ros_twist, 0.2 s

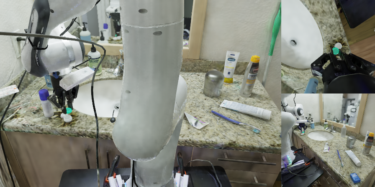R 349 310 44, 1 1 -100, -82 58 0, 29. Camera -402 46 577, 85 -3 -53, -3 -100 0

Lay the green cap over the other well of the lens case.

twist: {linear: {x: 0.010, y: 0.026, z: -0.010}, angular: {x: 0.01, y: -0.01, z: -0.06}}
gripper: {position: 0.000}
